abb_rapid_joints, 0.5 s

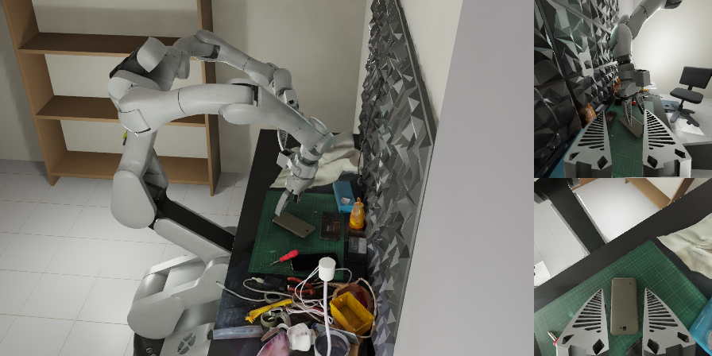R joints 42 -11 -147 -79 48 22 53, 431 -12 74, -26 18 -95, 58 82 0, 86. L joints 73 88 17 -107 -65 -7 -53, 449 137 218, 24 -91 -35, -97 -26 0, 85. Camera 525 -1549 1244, -9 82 -56, 99 11 0
T_ROB_R: MoveAbsJ [42.2,-10.6,-146.7,-79.2,47.6,22.3,52.8], vmax, fine, tool0;
T_ROB_R: g_MoveTo 85.6;
T_ROB_L: MoveAbsJ [73.5,88.1,16.9,-107.1,-65.1,-6.8,-52.6], vmax, fine, tool0;
T_ROB_L: g_MoveTo 84.7;

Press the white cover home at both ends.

T_ROB_R: MoveAbsJ [39.9,-11.5,-146.4,-72.9,47.5,26.5,56.4], vmax, fine, tool0;
T_ROB_R: g_MoveTo 86.4;
T_ROB_L: g_MoveTo 85.9;
